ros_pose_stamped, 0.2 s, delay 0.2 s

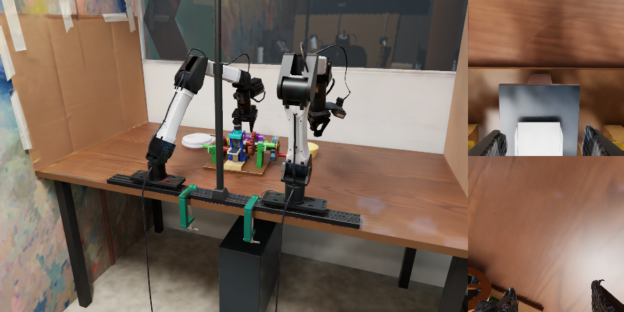R 259 -271 205, 24 -1 -97, -88 -43 -21, 39. L 422 51 127, 28 0 -96, 6 -100 1, 48. Camera -982 -405 575, 88 32 -36, 34 -94 0
right_pose: {position: {x: 0.2587, y: -0.2715, z: 0.2054}, orientation: {x: -0.838, y: 0.533, z: -0.105, w: 0.058}}
right_gripper: {position: 0.0393}
left_pose: {position: {x: 0.4218, y: 0.0509, z: 0.1270}, orientation: {x: 0.990, y: 0.030, z: 0.140, w: 0.002}}
left_gripper: {position: 0.0478}

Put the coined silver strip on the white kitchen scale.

right_pose: {position: {x: 0.2586, y: -0.2714, z: 0.2056}, orientation: {x: -0.838, y: 0.533, z: -0.105, w: 0.058}}
right_gripper: {position: 0.0400}
left_pose: {position: {x: 0.4145, y: 0.0548, z: 0.1049}, orientation: {x: 0.991, y: 0.029, z: 0.128, w: -0.006}}
left_gripper: {position: 0.0480}
